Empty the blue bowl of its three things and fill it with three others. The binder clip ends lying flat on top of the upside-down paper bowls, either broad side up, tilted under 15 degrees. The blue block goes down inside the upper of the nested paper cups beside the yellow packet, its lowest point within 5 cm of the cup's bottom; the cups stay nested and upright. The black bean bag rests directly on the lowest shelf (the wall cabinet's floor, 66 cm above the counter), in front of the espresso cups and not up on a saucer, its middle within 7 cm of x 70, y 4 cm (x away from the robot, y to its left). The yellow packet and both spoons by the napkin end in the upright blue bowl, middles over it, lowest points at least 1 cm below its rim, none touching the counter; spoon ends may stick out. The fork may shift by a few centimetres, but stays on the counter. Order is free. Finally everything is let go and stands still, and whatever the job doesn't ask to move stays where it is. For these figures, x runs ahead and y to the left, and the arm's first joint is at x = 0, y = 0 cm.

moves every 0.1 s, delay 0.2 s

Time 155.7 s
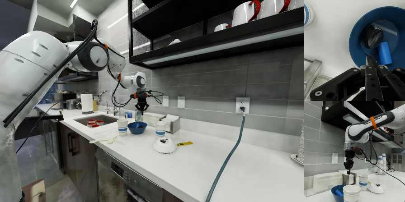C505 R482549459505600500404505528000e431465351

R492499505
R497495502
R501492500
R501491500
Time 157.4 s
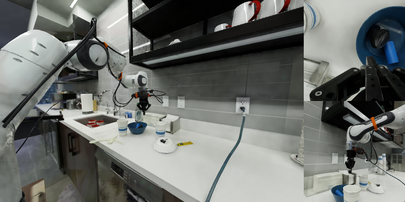C505 R484549458506600501405505530002e431465350

R476529528496491503514
R478529530496491503513
R483527529497491502518
R488523526497492502514
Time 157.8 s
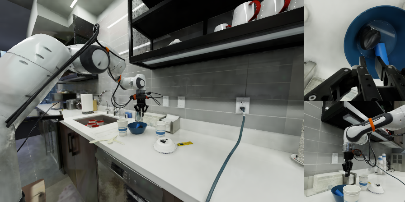C505 R477554463503600499403503524023e431468354

R493519522497493501511
R495515518498495501500
R497512516498496500500
R500508512498497500500
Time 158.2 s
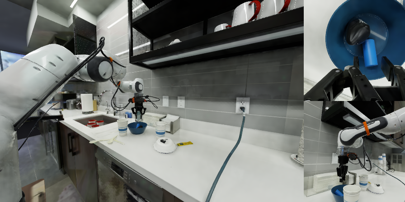C505 R471561469501600496401502516040e431474360

R500507510498497500507
R500507509499497500507
R500507509499497500505
R500508509499497500500
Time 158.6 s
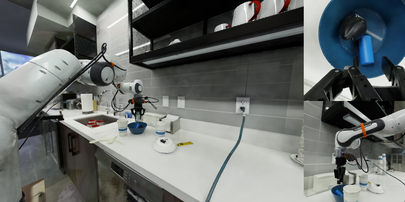C505 R469563472501600495401501514044e431478363

R499508509498497500500
R500507508498497500500
R502506506
R503504505
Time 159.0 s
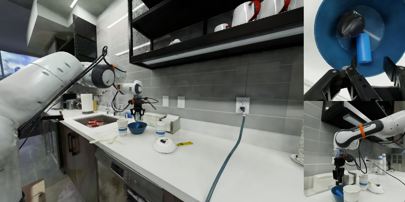C505 R468565474500600494401501512047e431480365

R504503503
R504502502
R504502502
R503502502
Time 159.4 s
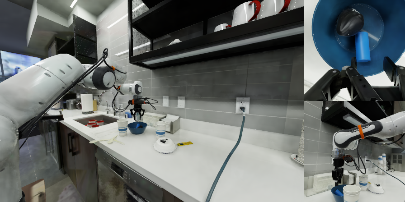C505 R468565474500600494401501511047e431482366

R502503502
R501502501
hold
hold
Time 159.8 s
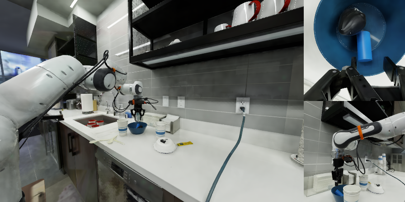C505 R468566475501600493400501510047e432483367

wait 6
R500509497
R500518495
R500526494
R500531496
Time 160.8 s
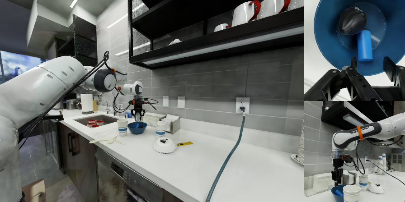C505 R469566475500600493400501510047e432484367

R500525499
R500522501
R500519501503501499500
R501517502503501499500
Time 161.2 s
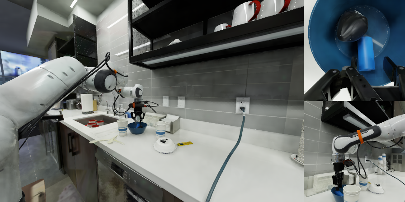C505 R468573473499600491400500510047e433484367

R501515501503501499500
R501514501
R501513502
R501514502
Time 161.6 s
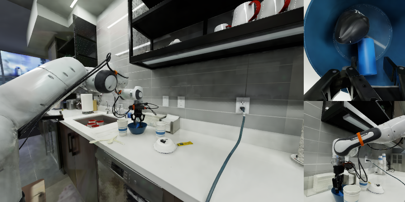C505 R468577473499600492400500509047e433485367

R501511502
R502510502
R502509502
R502508503
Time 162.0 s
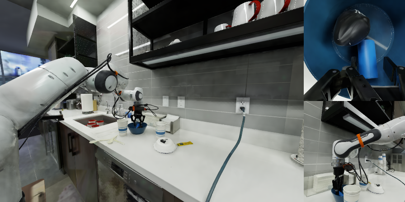C505 R468579472499600492400500509047e433485367

R502507503
R502507503
R502506503
R502506503502501498460
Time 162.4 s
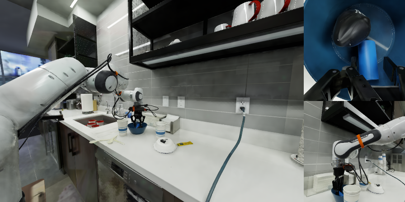C505 R468580472499600492400500509047e434485367

R501505501502501498460
R501503500501501499460
R501501499500501499466
R501500498500501499470
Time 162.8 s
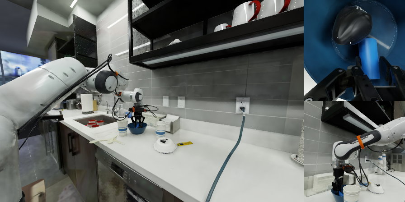C505 R468582473500600494400500509032e434485367

R501500498500501499470
R501500498500501499470
hold
hold
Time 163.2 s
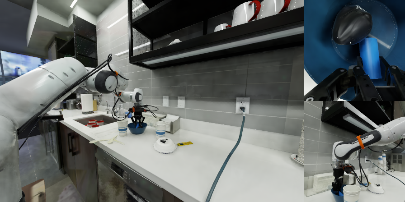C505 R468582473500600494400501509030e434485367

hold
hold
hold
hold
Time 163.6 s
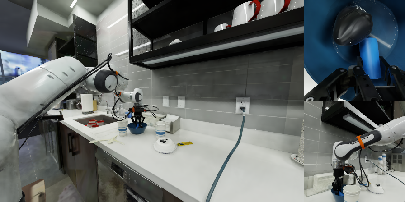C505 R469582473501600494401501510030e433485367

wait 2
R500489499
R500477499
R508459493502506499490
R516442486504511498490
R528436474506516498490
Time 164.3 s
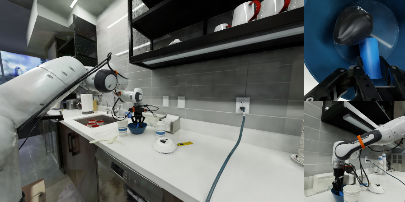C505 R469580473501600495401502511030e433483366

R535437464508518499490
R535450462508517500490
R532463463508515501490
R527473468508513501490
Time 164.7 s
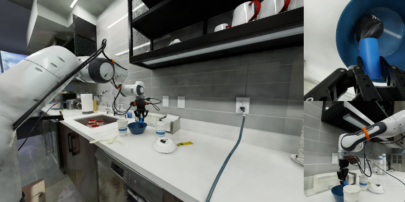C505 R480564467507600499403507525030e433474359

R514483479507509502490
R513484482507509501490
R515482482507510501490
R521478480508511501490
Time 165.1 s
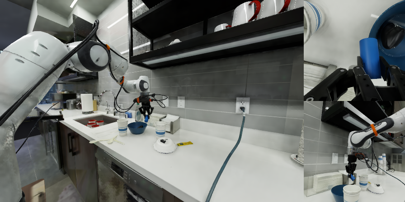C505 R491557457510599504407507537030e433465350

R516480485507509501490
R518478484507509501490
R519478484508510501490
R523476482508511501490
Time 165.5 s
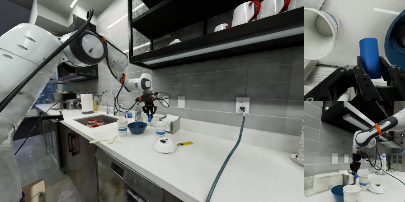C505 R499553450512599507412508547030e432461345

R517480487507508501490
R518480486507508501490
R519481486507508501490
R520481486508508501490
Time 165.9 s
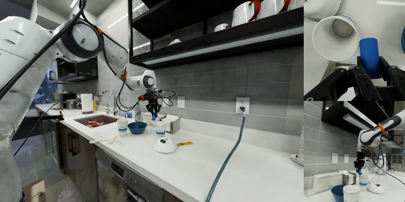C505 R508548443515598510417507555030e432458340

R518482488507507501490
R515487491507507501490
R511491495507507500490
R508494498507507500490
